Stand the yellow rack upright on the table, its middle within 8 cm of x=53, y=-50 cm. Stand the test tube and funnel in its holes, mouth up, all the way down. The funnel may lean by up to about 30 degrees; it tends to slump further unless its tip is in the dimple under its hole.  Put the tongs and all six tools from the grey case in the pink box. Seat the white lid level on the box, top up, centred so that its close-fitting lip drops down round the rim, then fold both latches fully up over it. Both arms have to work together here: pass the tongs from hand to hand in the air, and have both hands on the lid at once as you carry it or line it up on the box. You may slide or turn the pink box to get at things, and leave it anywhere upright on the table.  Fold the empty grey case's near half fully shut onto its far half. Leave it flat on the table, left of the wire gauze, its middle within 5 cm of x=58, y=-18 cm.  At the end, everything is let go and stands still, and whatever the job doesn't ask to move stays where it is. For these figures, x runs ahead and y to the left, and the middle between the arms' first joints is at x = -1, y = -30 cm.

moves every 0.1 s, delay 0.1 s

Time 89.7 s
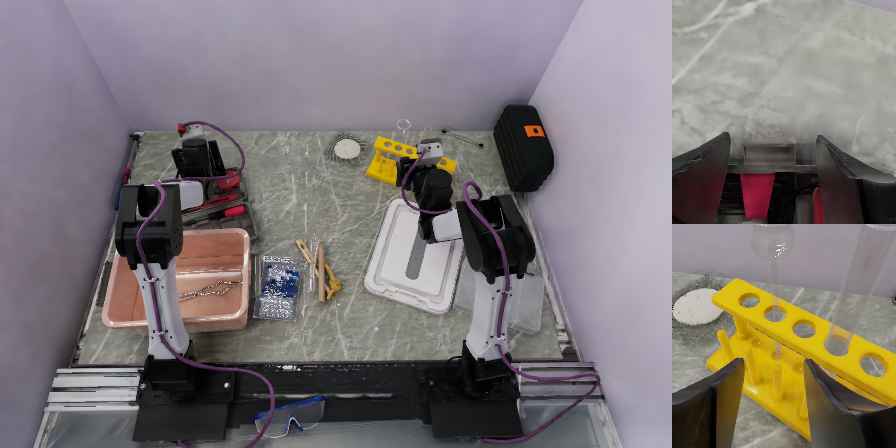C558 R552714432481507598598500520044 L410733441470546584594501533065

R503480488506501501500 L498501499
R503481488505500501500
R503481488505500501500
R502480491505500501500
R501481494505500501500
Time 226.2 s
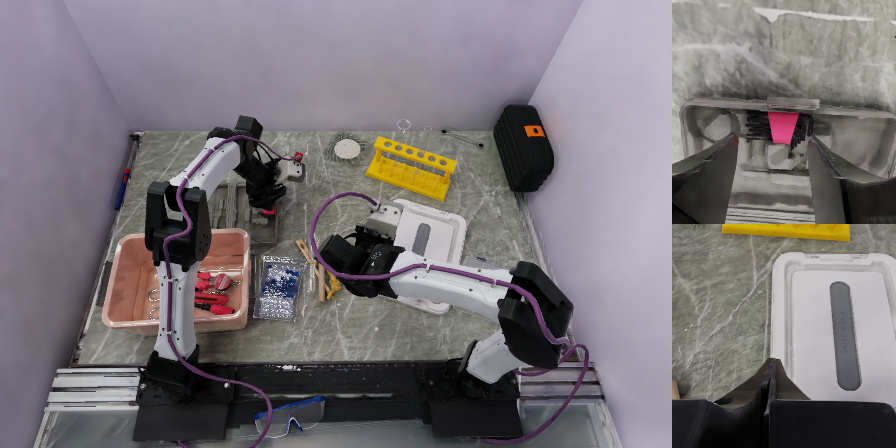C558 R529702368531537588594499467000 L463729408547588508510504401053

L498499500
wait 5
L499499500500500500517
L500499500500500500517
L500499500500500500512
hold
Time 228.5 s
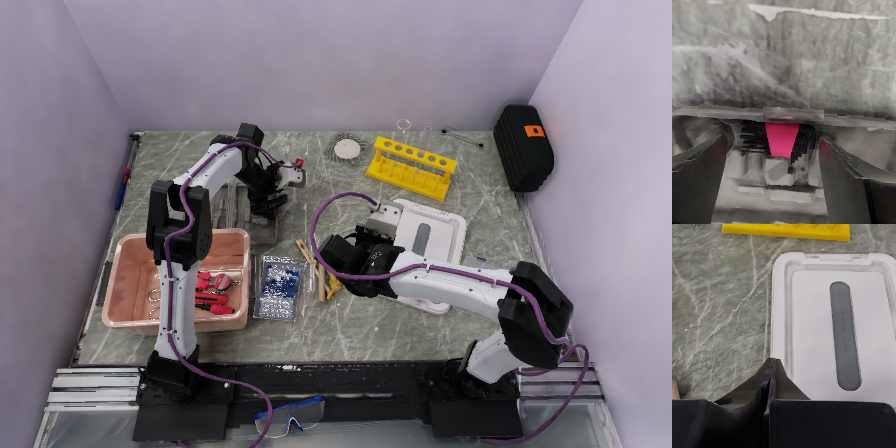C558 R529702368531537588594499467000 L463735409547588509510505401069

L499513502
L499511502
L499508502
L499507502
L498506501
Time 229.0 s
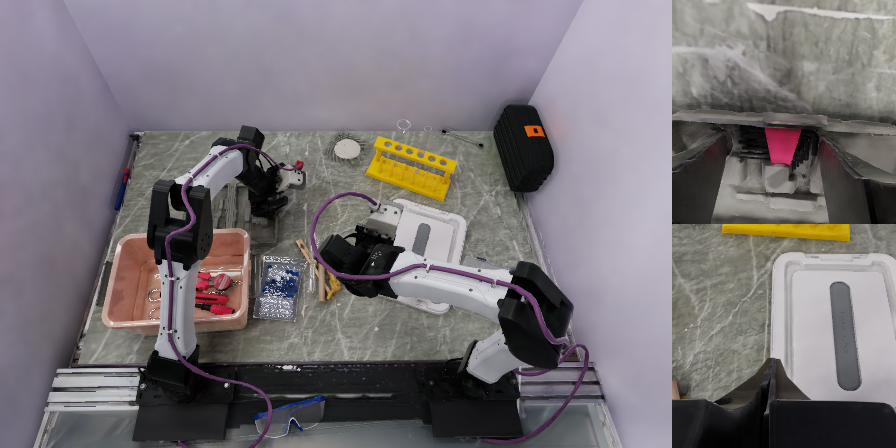C558 R529702368531537588594499467000 L463737409547588509510505401069

L499506501
L499506500
L498504500
L498502500
hold
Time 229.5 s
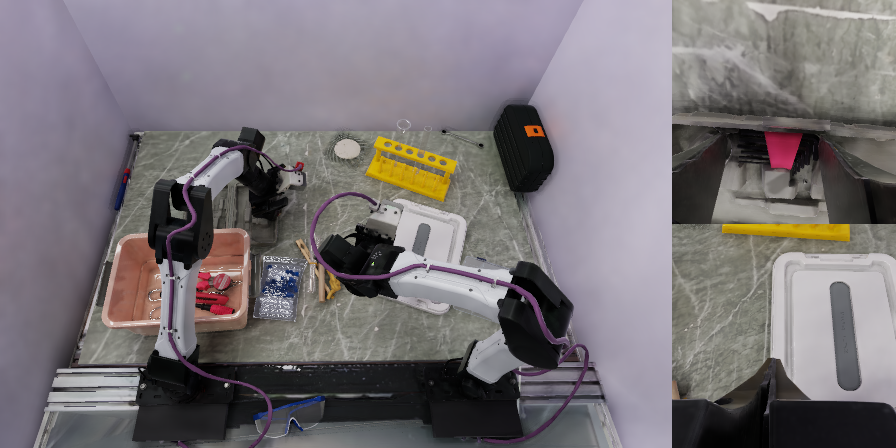C558 R529702368531537588594499467000 L463738409547588509510504401069

hold
hold
hold
L499499501500500500460
L499499500500500500460
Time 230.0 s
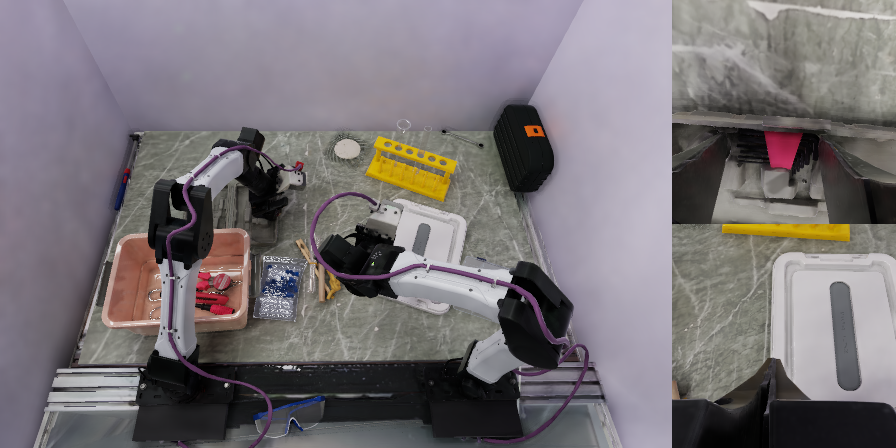C558 R529702368531537588594499467000 L463738409547588509511504401064

L500499500500500500460
L500499501500500500460
L500499501500500500460
L500499501500500500460
L500490501
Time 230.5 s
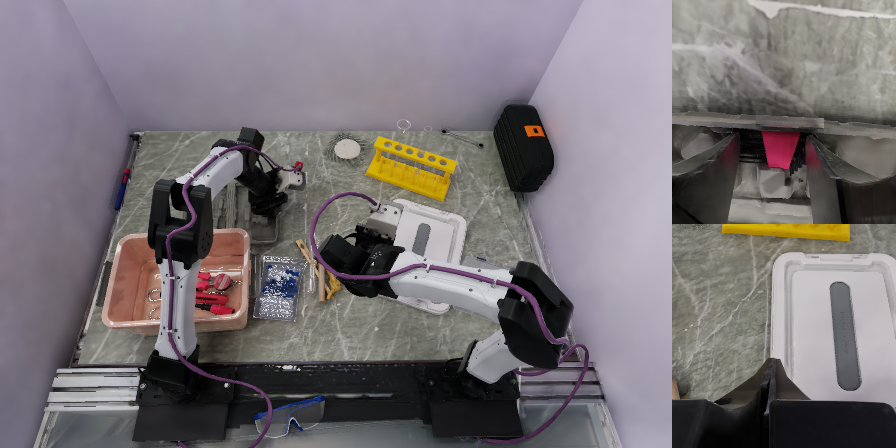C558 R529702368531537588594499467000 L463738409547588509511504401050

L499481501
L501471498
L502462497
L503457494
L503450491
L503453494504501500490
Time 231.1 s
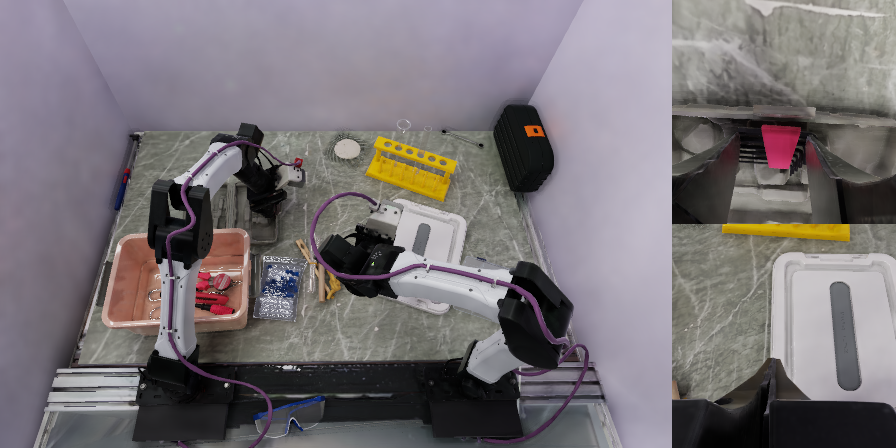C558 R529702368531537588594499467000 L463735407547588506511500401050

L503458497505501499490
L503465500505501499490
L503472501505501499490
L504474501505501499490
L504475502505501499490
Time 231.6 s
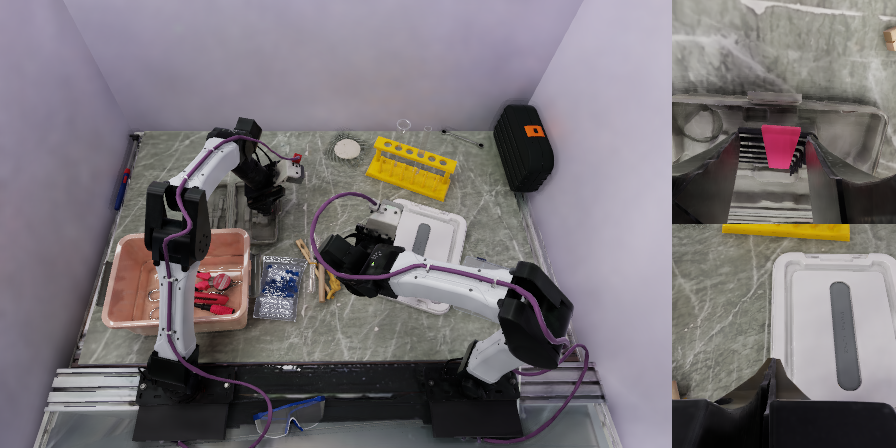C558 R529702368531537588594499467000 L462730406546588505512500401050

L503476502505501499490
L503481503504501499490
L503490502
L502499500
L502506498
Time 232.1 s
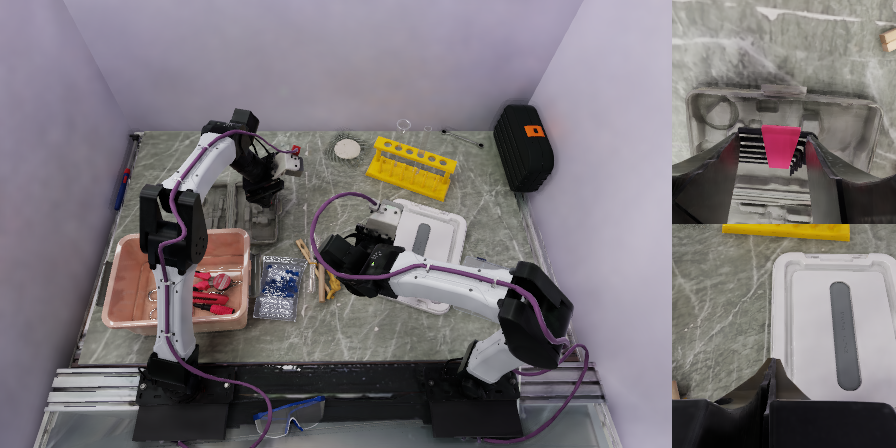C558 R529702368531537588594499467000 L462722407547587510512505401050

L502506498
L502506499
L502506499
L501506499
L501506499
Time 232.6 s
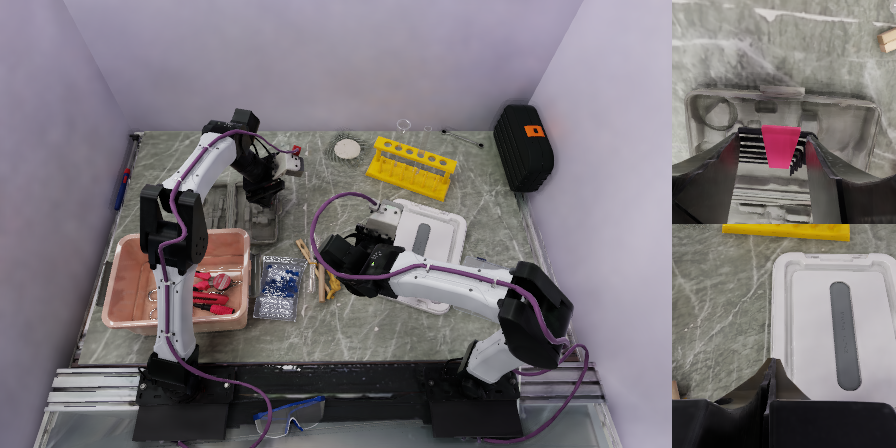C558 R529702368531537588594499467000 L463722407547588509511505401050

L500506499
L500506499
L500506499
L491487490499494500490
L482469480499488500490
L475451470499483500490
L471431466501479500490
L464425464502477500490
L458435459500476501490
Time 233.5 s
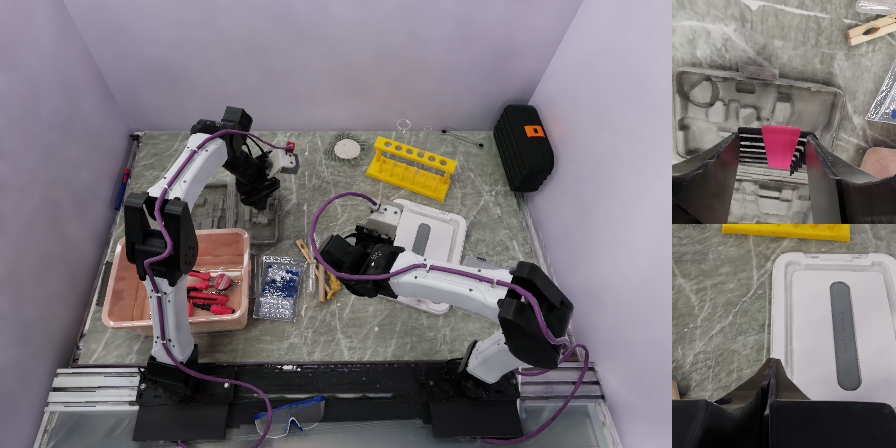C558 R529702368531537588594499467000 L460710399548587513521503402050

L457459454496478502490
L458477454494480502490
L461486456494483502490
L462492458496485502490
L462494459498486503490
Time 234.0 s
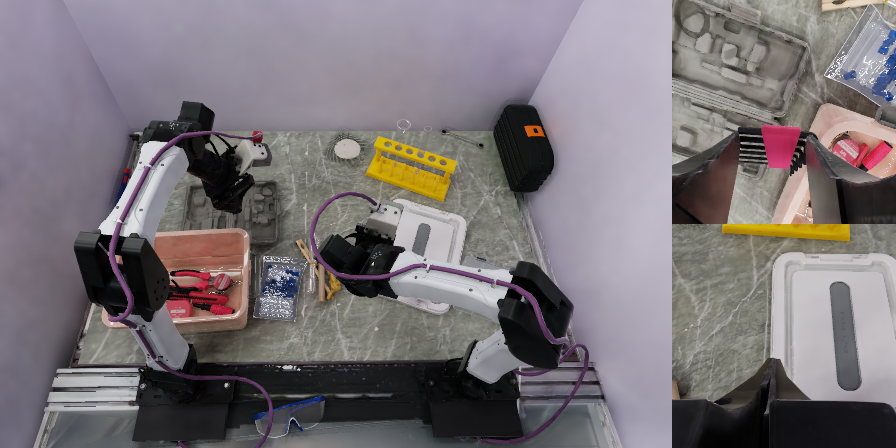C558 R529702368531537588594499467000 L448695385545586522541502409050

L462496458499487503490
L462497459499488503490
L462499460499488502490
L462501460499489502490
L464504459499491502490
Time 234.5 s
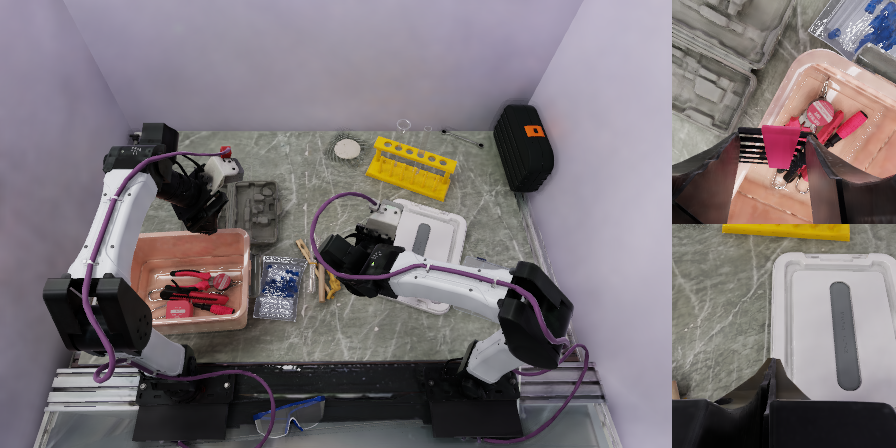C558 R529702368531537588594499467000 L436693370542587527553501415050

L466504458499492502490
L468504458499493502490
L471514461499494501490
L475524465498496501490
L481529471498497500490
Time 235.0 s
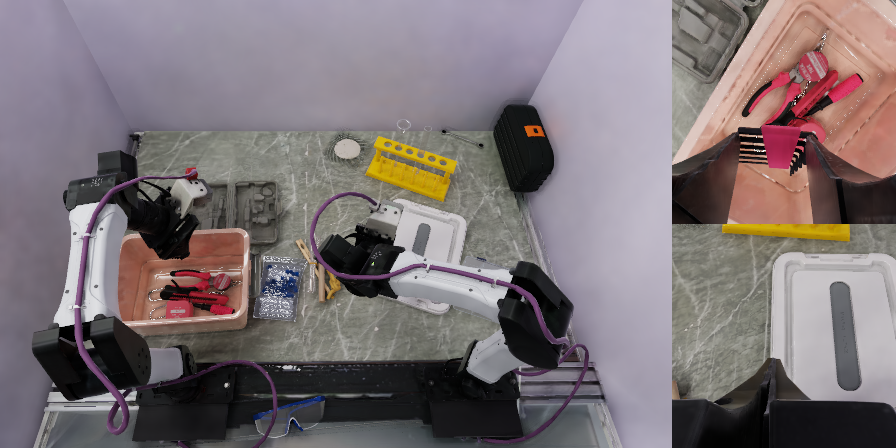C558 R529702368531537588594499467000 L424693357537588532563502422050

L489535483
L494539493
L497536500504501500490
L496538505505501501490
L494536509506500501490
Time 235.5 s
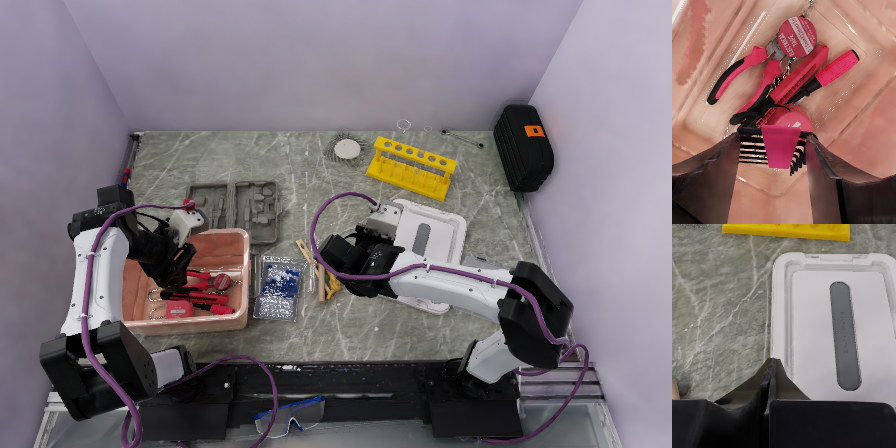C558 R529702368531537588594499467000 L421708348537589526565496424050

L494535509506500501490
L495531508505499501490
L495526509505499501490
L495523508504499500490
L496519506503499500490
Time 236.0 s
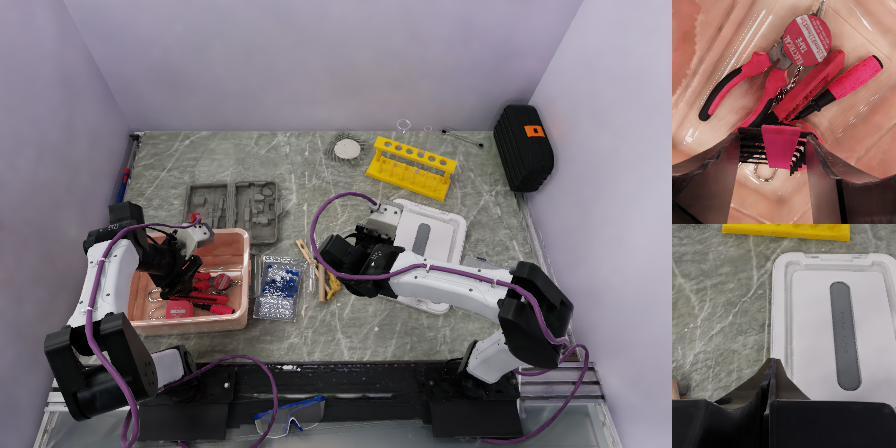C558 R529702368531537588594499467000 L420720348536589528564498423050

L496517504
L497514503
L497514502
L497514502
L497514501
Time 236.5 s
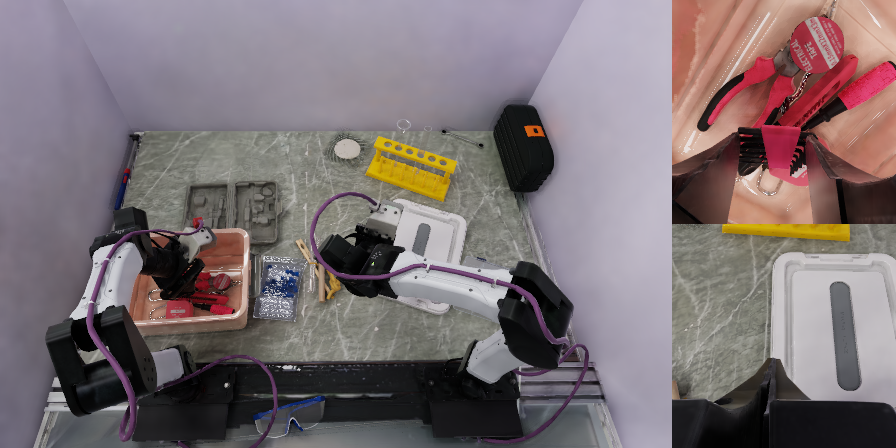C558 R529702368531537588594499467000 L420725349536588530564500423050

L497514501
L498511500
L498508500
L498506500
L498505499
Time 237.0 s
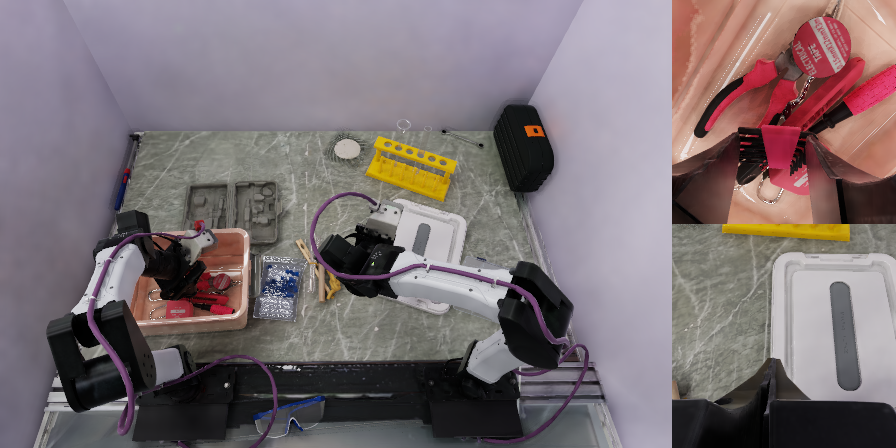C558 R529702368531537588594499467000 L420728350536588530564500423050

L498505498
L498504498
L499503499
hold
hold
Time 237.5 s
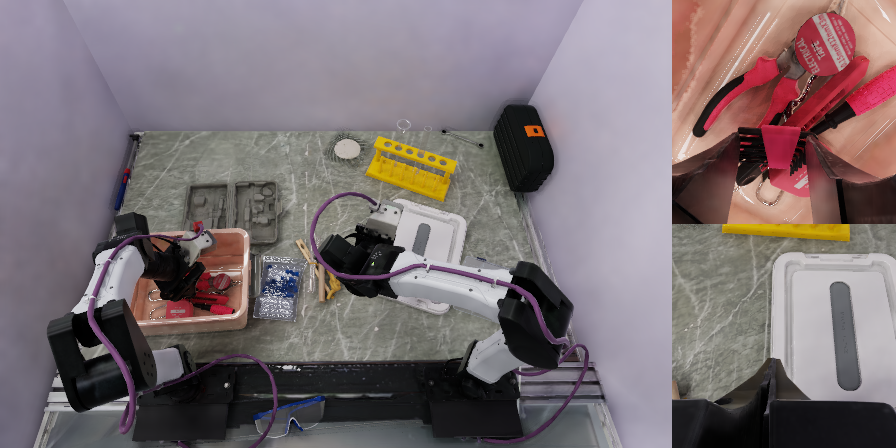C558 R529702368531537588594499467000 L419729350536588531565500424050

hold
hold
hold
L500500500500500500514
L500500500500500500513
L500500500500500500512
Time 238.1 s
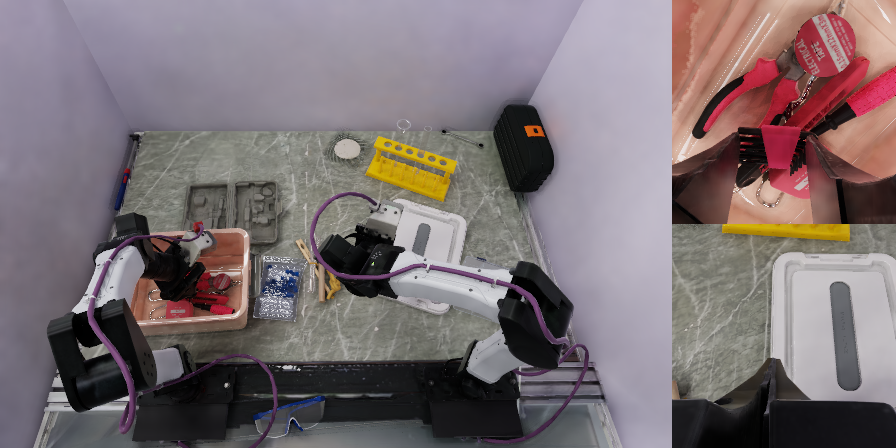C558 R529702368531537588594499467000 L419729350536588531565501424055

hold
hold
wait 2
L500483500
L500467499
L500444500
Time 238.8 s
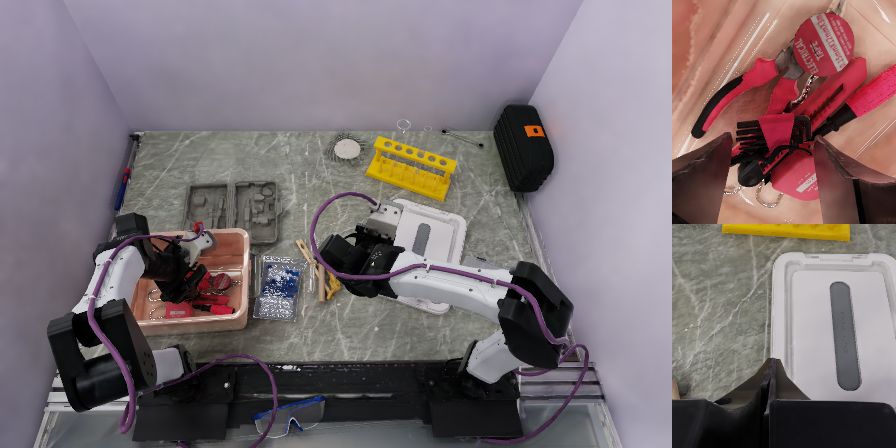C558 R529702368531537588594499467000 L419729349536588530565500424062

L499425502
L500418501501499499500
L501420497498498497500
L499441504494492491500
L496461514492487486500
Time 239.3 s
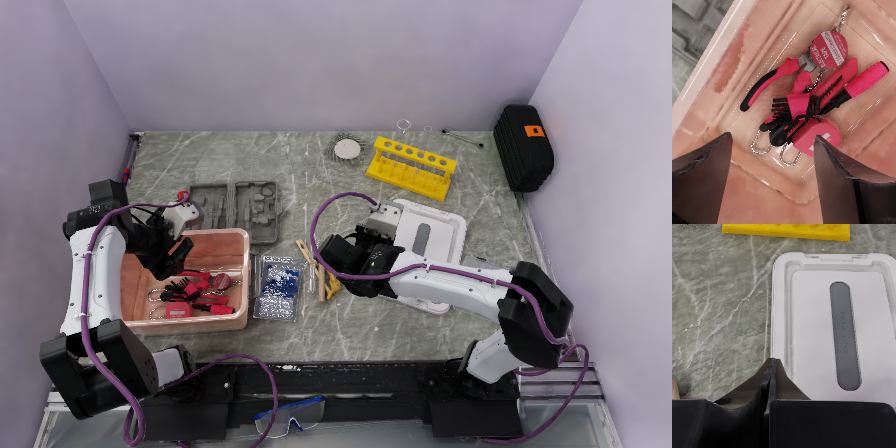C558 R529702368531537588594499467000 L417703355535586537565506424062

L497483511491488487500
L496491518492485485500
L495488525495483485500
L491485537497479483500
L489486543497478482500
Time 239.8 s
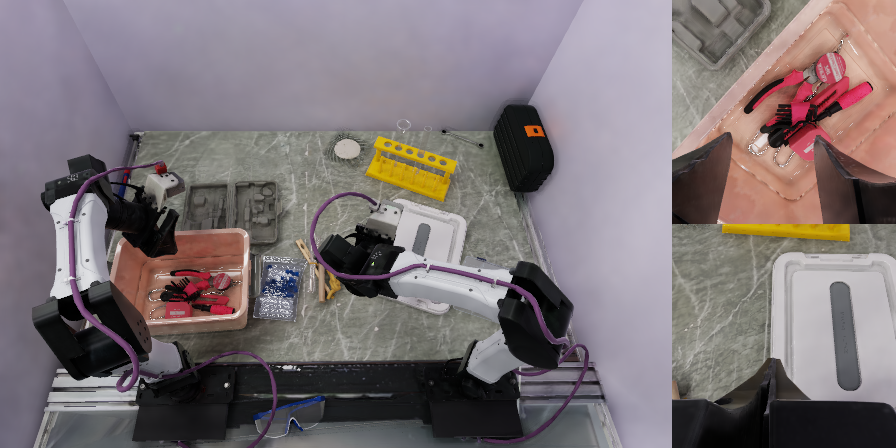C558 R529702368531537588594499467000 L414698362543584535575488435062

L489489545497477481500
L488489547499477481500
L488494547499477481500
L488497546500477481500
L488503546500477482500
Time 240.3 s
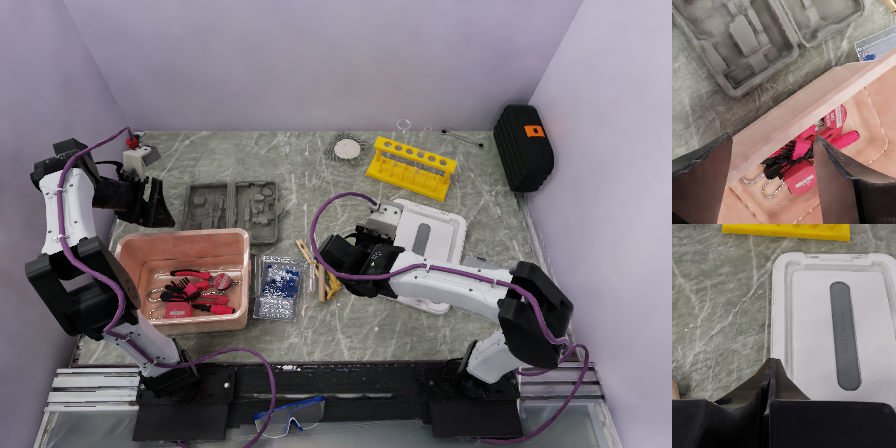C558 R529702368531537588594499467000 L409700377550576541585467458062

L487508546500476482500
L486513544501477483500
L486519542501478484500
L489517533501482486500
L492524528500484487500
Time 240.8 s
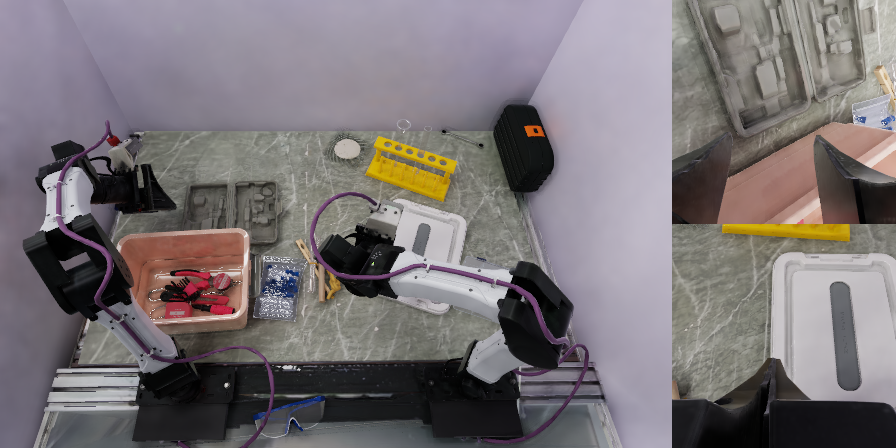C558 R529702368531537588594499467000 L404708390552568552584449482062

L492526526501485487500
L492527525501485488500
L493520520501488491500
L493515520502490493500
L494510519503491494500
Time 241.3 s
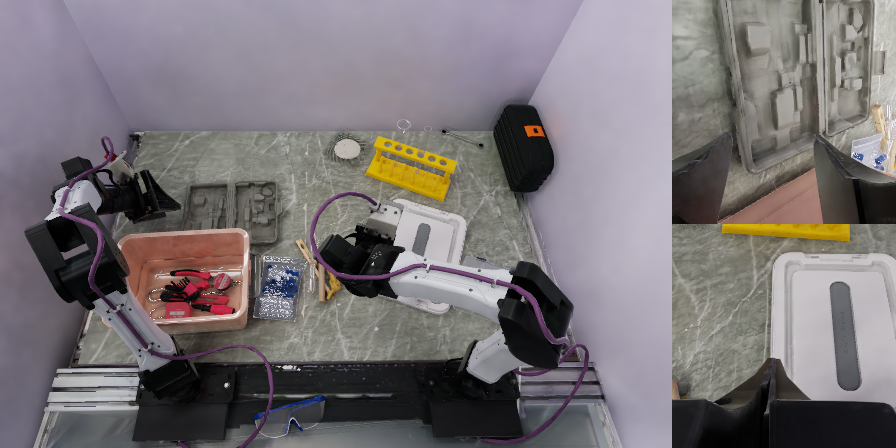C558 R529702368531537588594499467000 L402720396552563558578438497062

L494510517503492494500
L495511514501493494500
L495509512501494495500
L496506511501495496500
L496505509501495496500
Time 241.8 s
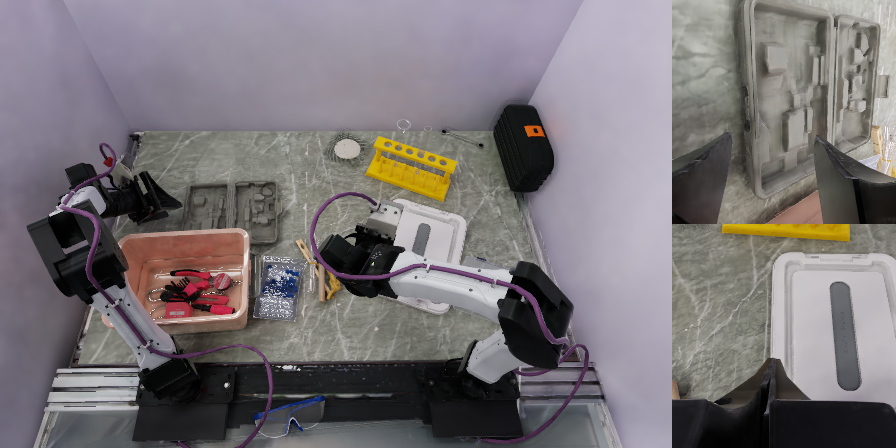C558 R529702368531537588594499467000 L400726401550560562575434503062

L497505509501495496500
L497506508501495496500
L497506507501496496500
L498502506501497497500
L498500505501498498500
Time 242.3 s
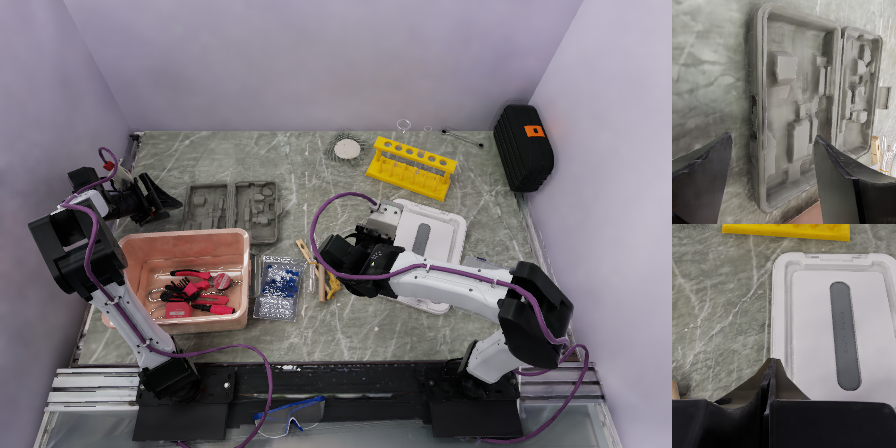C558 R529702368531537588594499467000 L399729402550558564572431506062

L499498504
L499498504
L499498503
L500498503
L499498503
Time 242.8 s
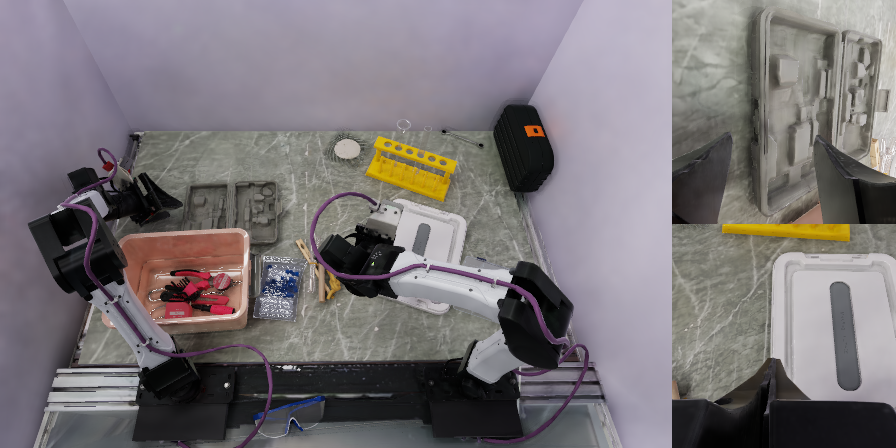C558 R529702368531537588594499467000 L399729403550558565572431507062

L499498502
hold
hold
hold
L502510502500500501473
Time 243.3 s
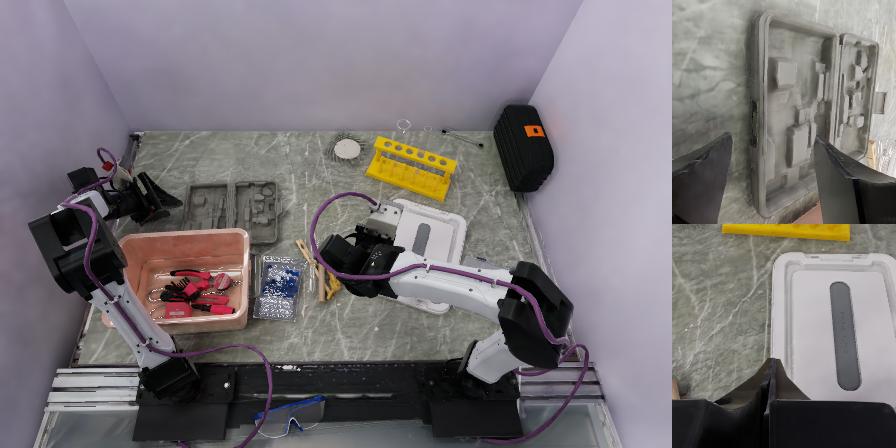C558 R529702368531537588594499467000 L399728403550557565571430507062

L503519503500500501473
L504521503500500501480
L505522501
L505518501
L507512502
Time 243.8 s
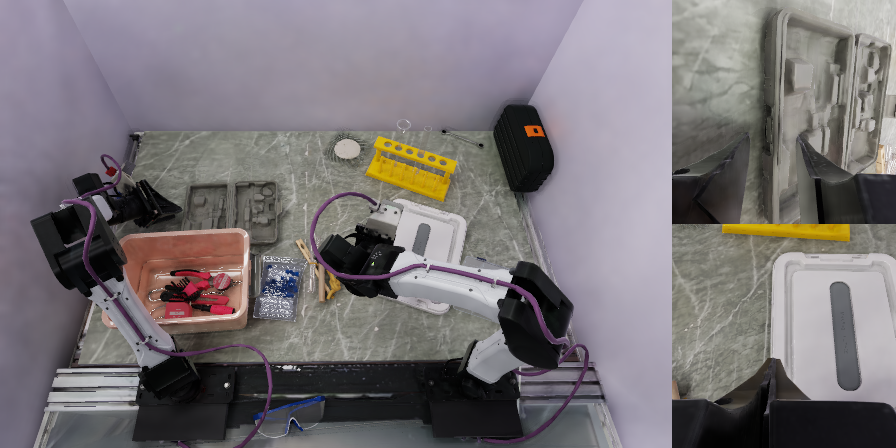C558 R529702368531537588594499467000 L399734404550557566571429508035

L510510502
L513507502
L515505502
L514504502
L513503502
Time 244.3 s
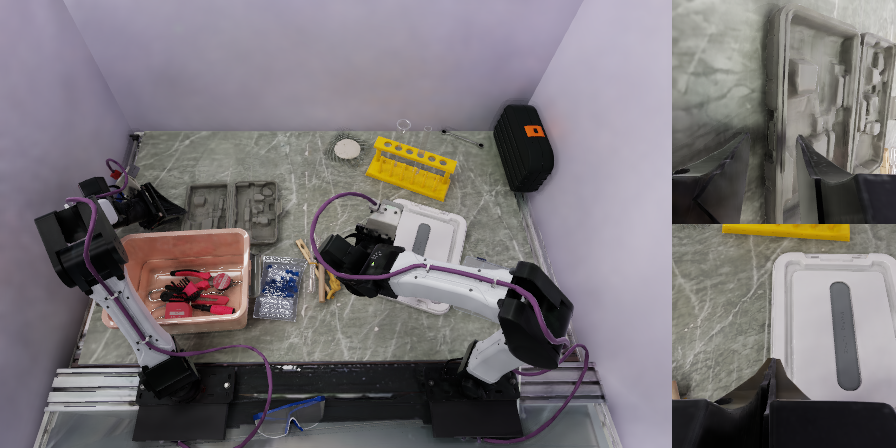C558 R529702368531537588594499467000 L401737404550556566570429507035

L512501502
L511501502
L508500502
L506499502500500503500
L505499501499500503500
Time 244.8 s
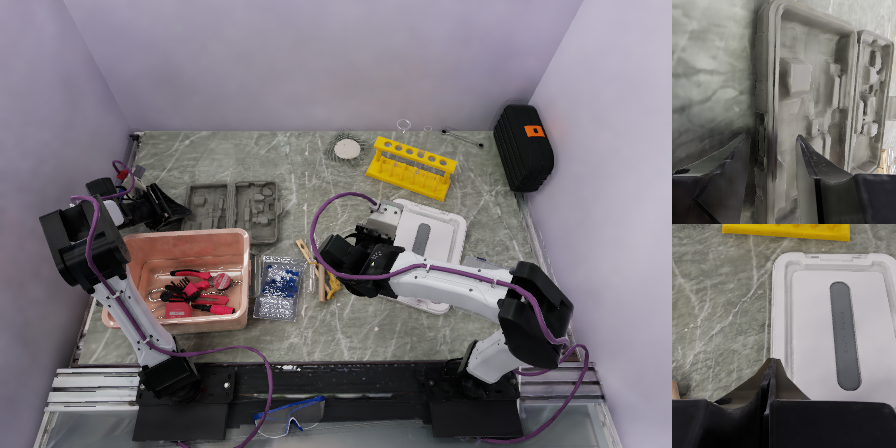C558 R529702368531537588594499467000 L404737404551555566569428506035

L504499501499500503500
L504499500499500503500
L504499500499500504500
L503499500499500503500
L502499500499500503500
hold
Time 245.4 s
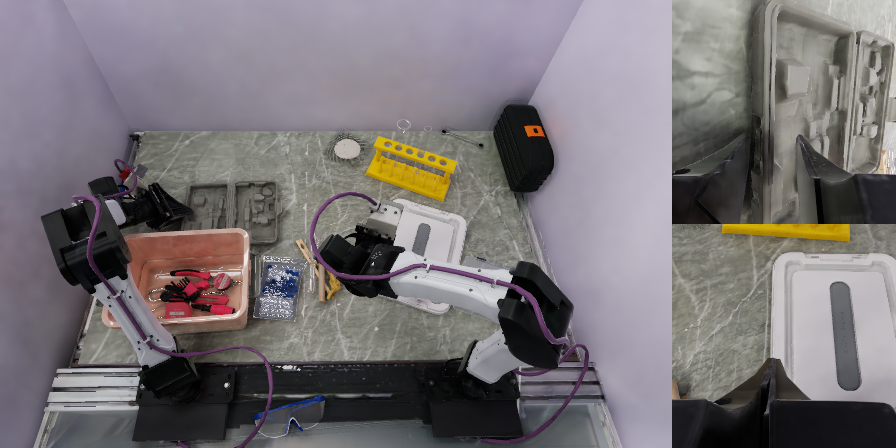C558 R529702368531537588594499467000 L405738405551556566570429507035

hold
hold
L500499498
L499499498
L499499498
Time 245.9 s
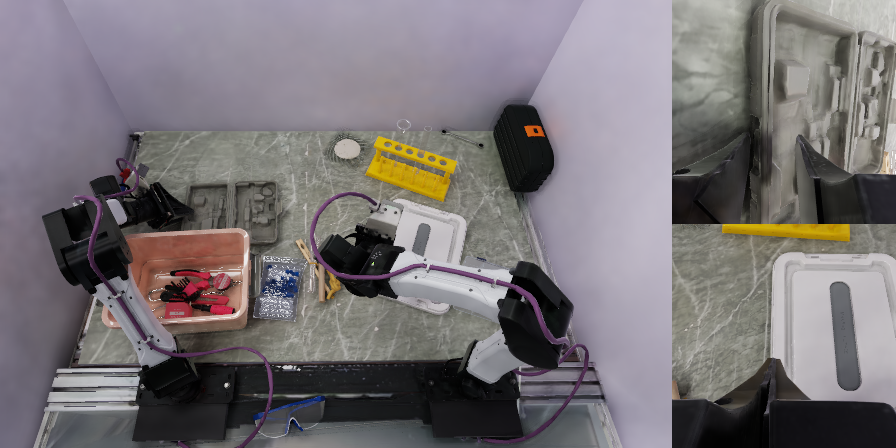C558 R529702368531537588594499467000 L405738405549557566571430507035

hold
hold
hold
L500499500501500500466
L500499500501500500466
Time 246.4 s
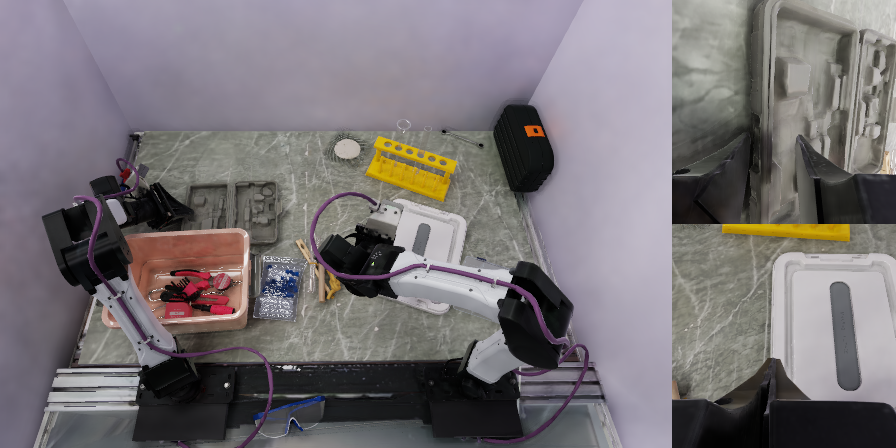C558 R529702368531537588594499467000 L405738404549558565571430508029

L500498501501500500478
L499497502502500499493
L500496502501500499493
L500497502501500499493
L500489502500500507493
L499481502500500515493
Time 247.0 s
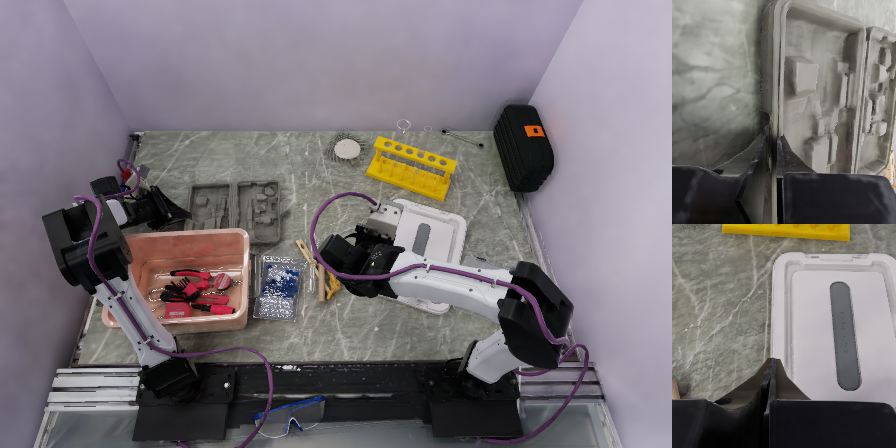C558 R529702368531537588594499467000 L405738404549558565572431507008

L499474502499499522493
L500470502499500527493
L503472503498500528493
L503476504497500529493
L505478508497501530493
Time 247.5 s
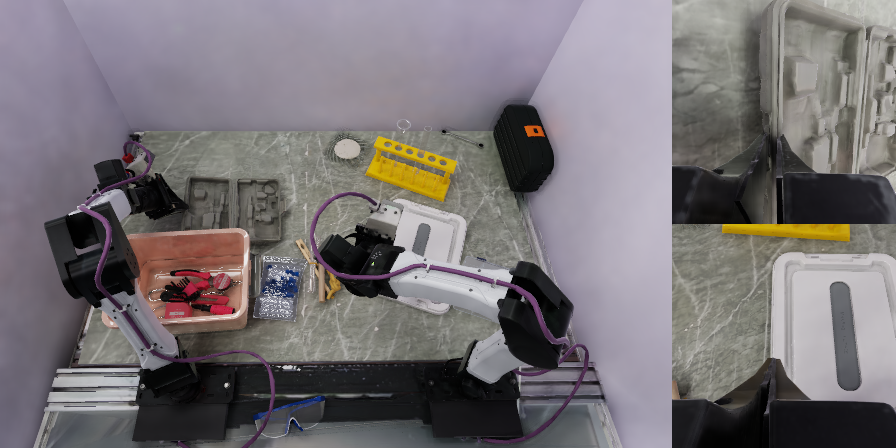C558 R529702368531537588594499467000 L406729404535567565585448507008

L505476513498502531493
L506472521499503531493
L507468525500503531493
L508469529501503531493
L510471530501504531493
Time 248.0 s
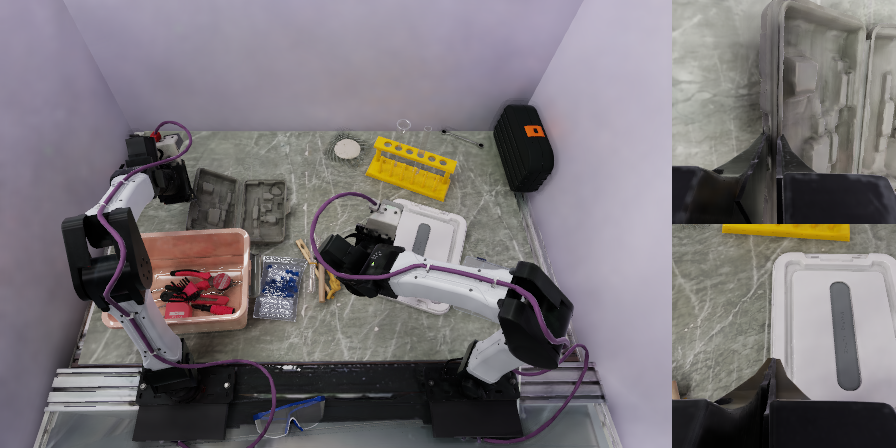C558 R529702368531537588594499467000 L413721408513579560598482503008

L511475533502504531493
L512480535502505531493
L513486538502505532493
L514487539502505532493
L516485540504505532493
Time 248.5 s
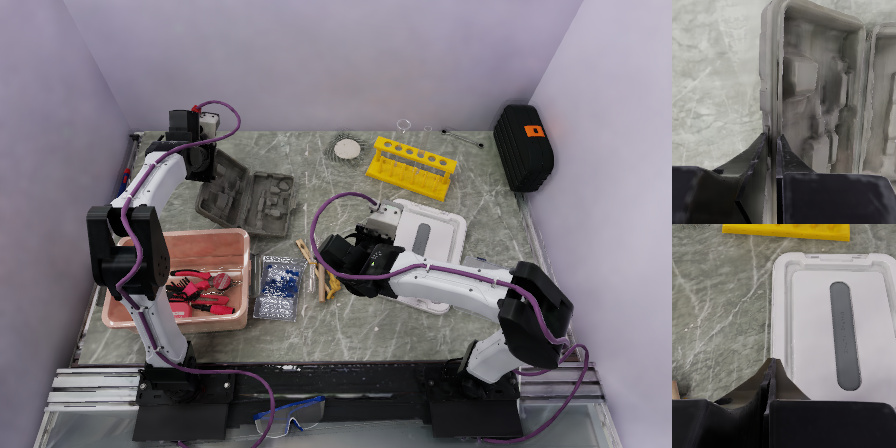C558 R529702368531537588594499467000 L422713416496579561599511493008

L518484539505506531493
L519486536506506531493
L519487535506506532493
L520488534507505532493
L522487534509505532493
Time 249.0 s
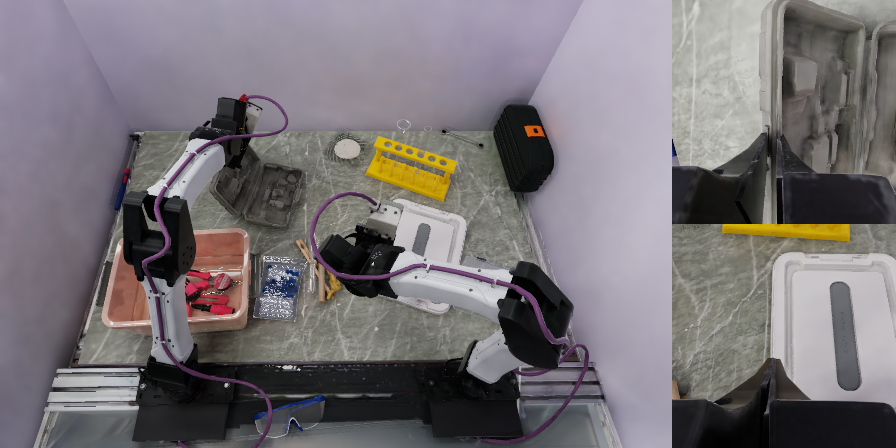C558 R529702368531537588594499467000 L435709429479572566588544480008

L523489532510505532493
L524490531511505532493
L525492528512504532493
L526494526513504532493
L526496521513503531493
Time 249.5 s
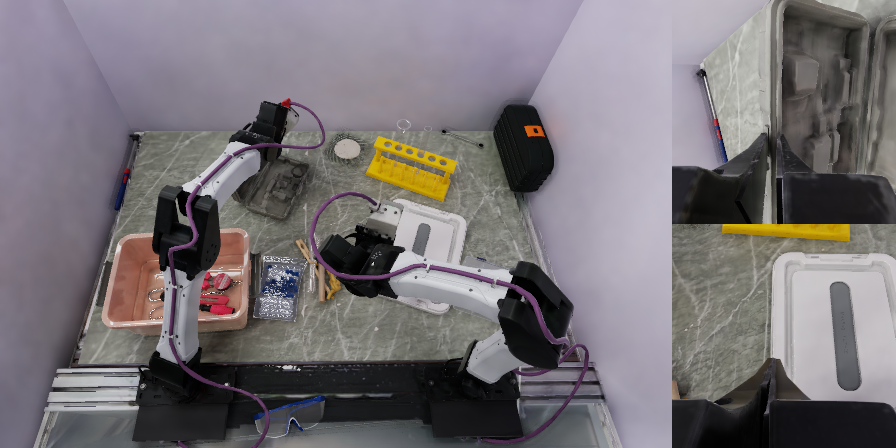C558 R529702368531537588594499467000 L446707437466557575566571476008

L525498518513502530493
L515499512511499524493
L510500507511497523493
L507501504511496521493
L507502503511495521493
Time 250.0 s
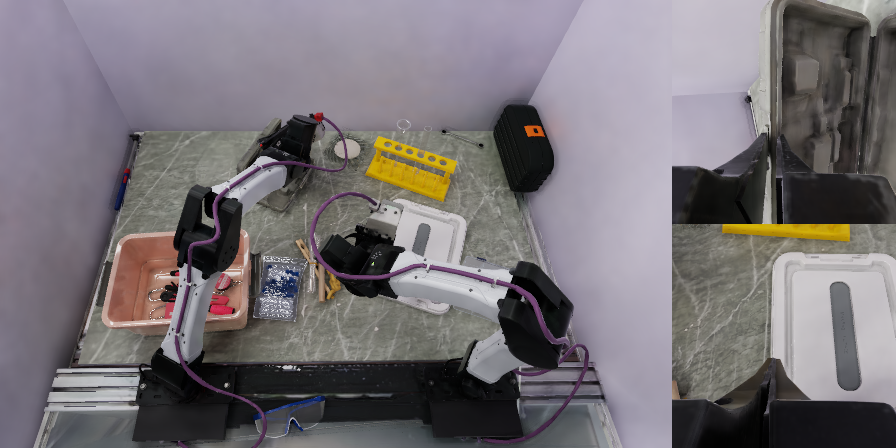C558 R529702368531537588594499467000 L456707441461539583543588479008

L504501501509494517493
L504501500508494515493
L502502498508494514493
L502503497508493514493
L503504495508493514493
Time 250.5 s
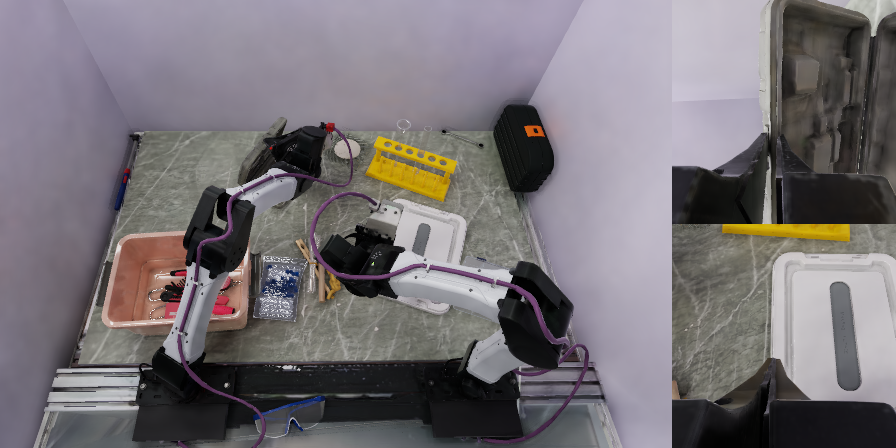C558 R529702368531537588594499467000 L460707442458527587529595485008

L504505495507493514493
L502503494507493512493
L500502495506493509493
L497501495505494506493
L496501496504494504493
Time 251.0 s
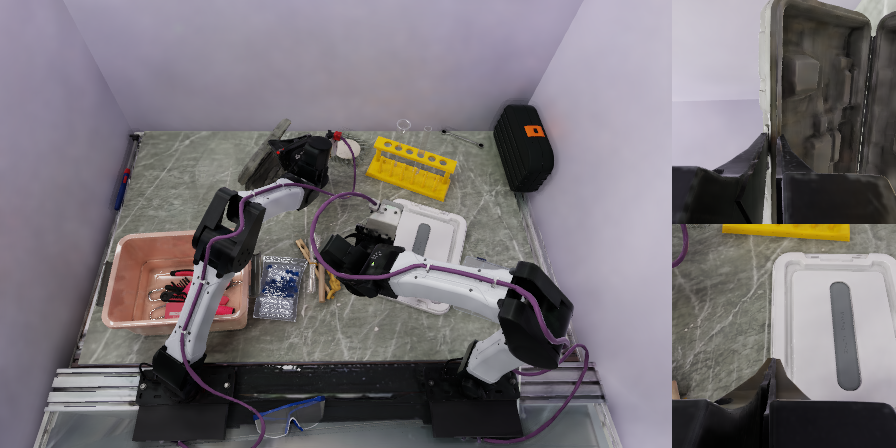C558 R529702368531537588594499467000 L463708442455518588518598490008

L495503495503494504493
L495503495502494503493
L496503496502494503493
L497504496501495502493
L499502497501497501493
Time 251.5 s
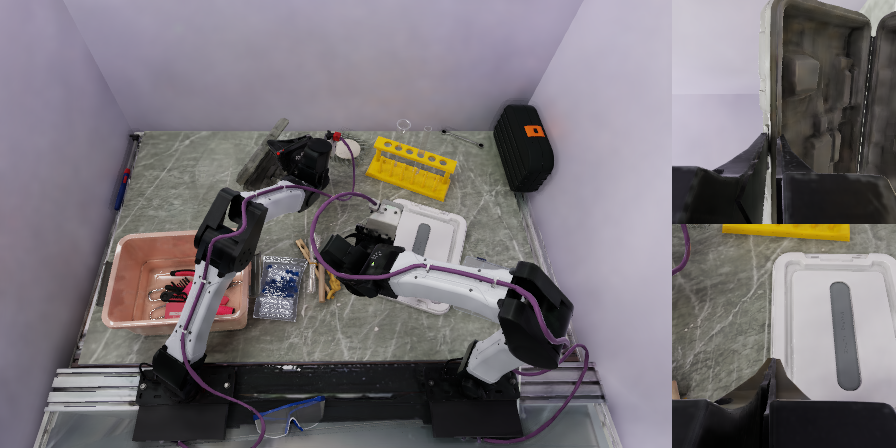C558 R529702368531537588594499467000 L462708441453515587516598492008

hold
L500497500
L500497501
L500498501
L501498501
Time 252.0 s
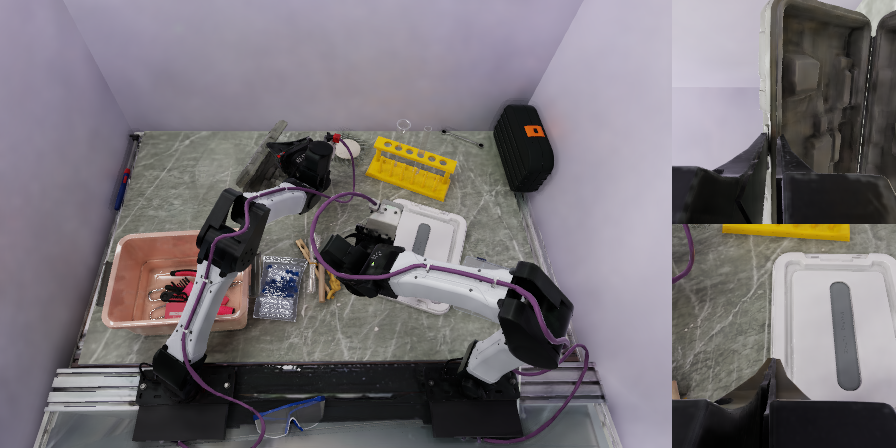C558 R529702368531537588594499467000 L461709440450513585515599494008

L501498501
L501498501
L501498501
L501498501
L500498501
R503513508500500501530 L501498501500501500540
R506525515500500500530 L501498501500501500540
R508531518500500500526 L501498501500501499536
R507537522 L500500501498501493500
R502539524 L500502501496501487500
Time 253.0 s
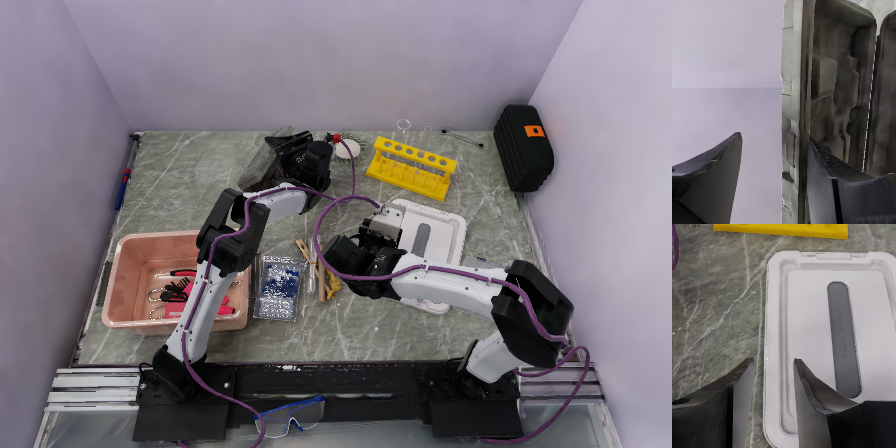C558 R532707370532536587594498466030 L461709440450513585514599493047

R499536522499498502500 L500502501496502485500
R499538522499497502500 L506503499496503482500
R497537523500497503500 L513506496496504480500
R497530518501497503500 L512505497497503483500
R497529514500497503500 L512509496497502483500
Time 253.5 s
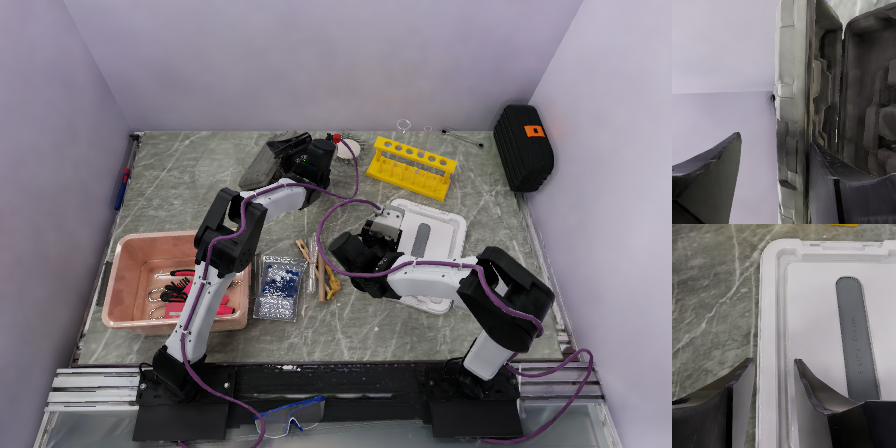C558 R535721377534537587594496465030 L463714439455526585527595486048

R495525510501497504500 L514513496497502483500
R495518508501497504500 L515515495497502483500
R496514504500498502500 L515516496497502483500
R497507503 L515516496498501485500
R498503503 L515517497498501487500
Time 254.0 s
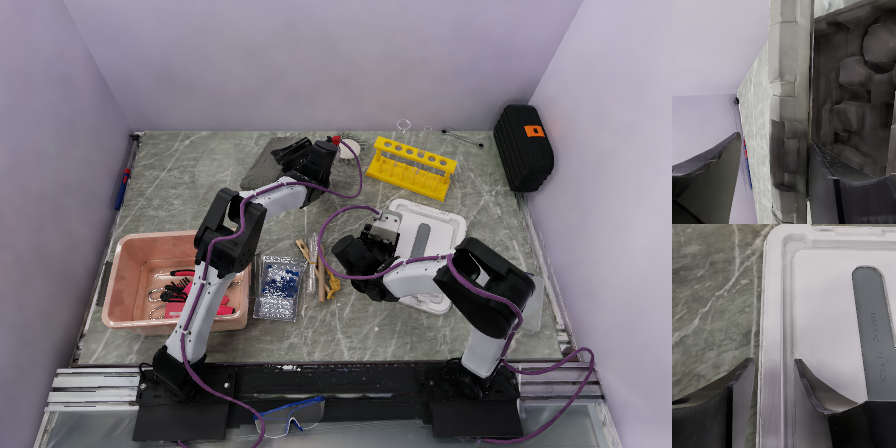C558 R534728380532537587594498467030 L466721438460536584541589481048

R499504502 L518515496499501489500
R499504502 L522513494499501491500
R500505502 L525511493499500494500
R500505501 L527510492499500495500
R501504500 L526505491498500496500
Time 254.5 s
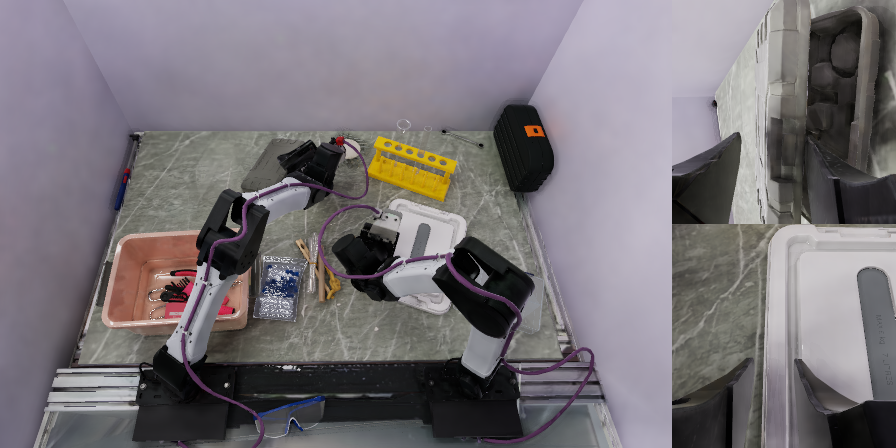C558 R534728381531537588594499467030 L472723436465540585549585480048

R500502499 L522504489497499497500
L513505491496498498500
L507503492496497498500
L502504493495497498500
L500504493495497499500
